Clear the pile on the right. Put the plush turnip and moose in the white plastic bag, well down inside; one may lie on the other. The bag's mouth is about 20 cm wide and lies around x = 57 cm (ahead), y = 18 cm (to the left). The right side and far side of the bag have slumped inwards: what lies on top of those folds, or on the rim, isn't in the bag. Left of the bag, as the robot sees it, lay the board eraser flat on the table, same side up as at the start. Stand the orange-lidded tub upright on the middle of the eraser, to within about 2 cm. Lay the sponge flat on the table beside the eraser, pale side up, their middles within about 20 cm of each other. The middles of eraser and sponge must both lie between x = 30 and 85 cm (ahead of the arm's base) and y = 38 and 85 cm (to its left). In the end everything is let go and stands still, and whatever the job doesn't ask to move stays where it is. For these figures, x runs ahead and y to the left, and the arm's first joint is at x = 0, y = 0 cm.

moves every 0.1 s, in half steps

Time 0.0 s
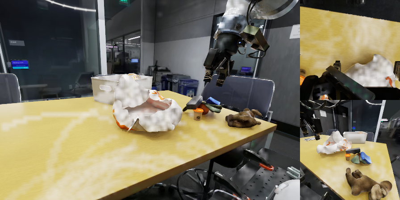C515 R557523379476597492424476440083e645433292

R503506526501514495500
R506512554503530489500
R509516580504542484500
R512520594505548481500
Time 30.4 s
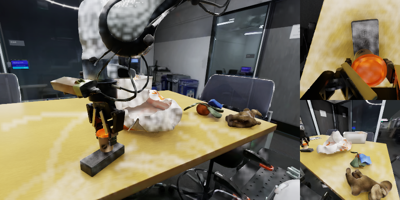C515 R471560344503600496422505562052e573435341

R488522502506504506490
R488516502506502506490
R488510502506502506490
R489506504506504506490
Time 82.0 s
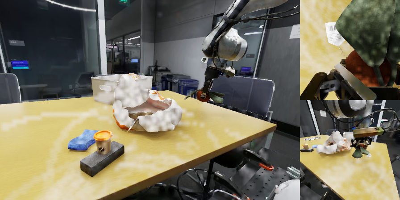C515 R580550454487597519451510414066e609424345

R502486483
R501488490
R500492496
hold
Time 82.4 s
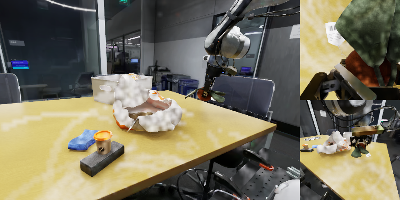C515 R580548452485597518450509414066e611424342

hold
R499504503
R500504504
R500504504
R501504506
R501504506
R501504506
R501504506
R484484496496510498490
R465462488495520499490
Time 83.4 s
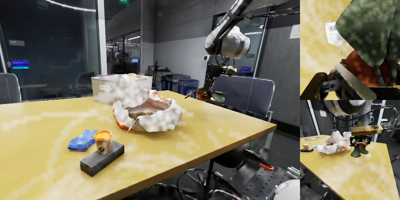C515 R580548451487598518448508415066e612424342

R447442480492528498490
R433426471493532499490
R430418466494532501490
R433418462492534502490
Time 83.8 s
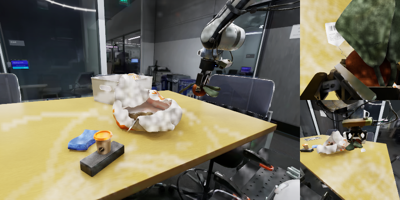C515 R570540448491598516435507424066e613423339

R434424461492534502490
R433430460491534500490
R431438459493534499490
R428446458492534498490
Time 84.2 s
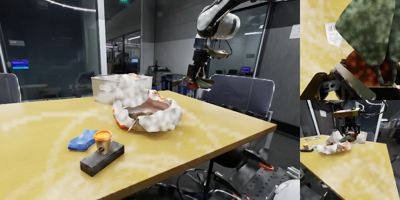C515 R560531443494599513423503437066e614422335

R424452456492536498490
R422458457490538499490
R421466458490538499490
R419472459489538497490
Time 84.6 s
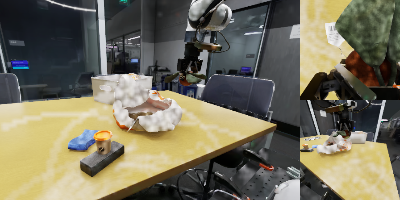C515 R548525436496599510412501452066e612422334

R415482461491536496490
R411490461491536496490
R409498462489534497490
R408502463489534497490
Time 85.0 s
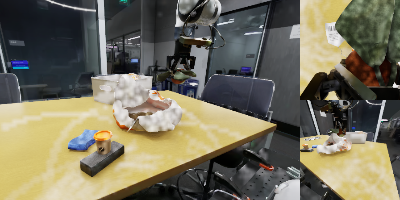C515 R536523430499600507405502469066e609422335

R407502461487536498490
R403502459486536499490
R403508459486538499490
R403514459486538499490
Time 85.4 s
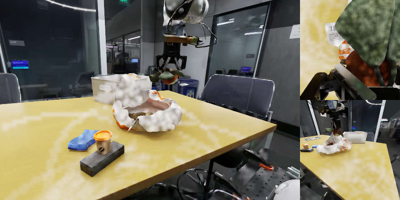C515 R524524424501600503401502487066e602424338

R406528459486536499490
R408540460486534499490
R416554462486534499490
R423564466486536499490
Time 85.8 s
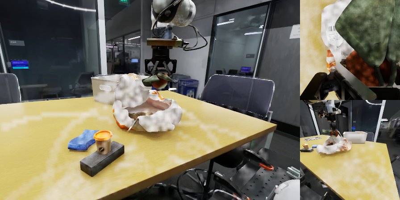C515 R513529418503600499400503505066e595426341

R438576471488528500490
R447584480489520501490
R459592489493512504490
R469596495496508505490
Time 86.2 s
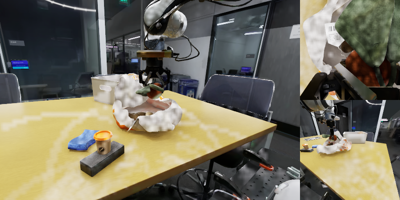C515 R508541416504600495401505514066e587429345

R476594502496504505490
R480588505497502506490
R481570504497502506490
R483556510497502506490
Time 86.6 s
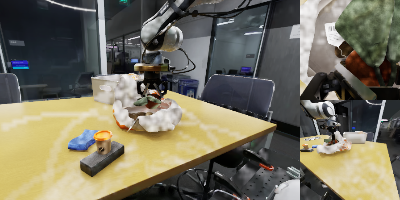C515 R506553417505600496401505515066e582433348

R485544513495502507490
R486536515495500507490
R484530516497500506490
R483524514497498506490
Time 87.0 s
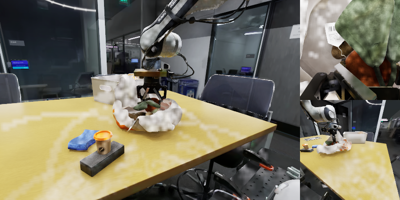C515 R506558419505600496401505516066e579435350

R482522513497498506490
R483522514495498507490
R485522513495498507490
R486522515495498507490
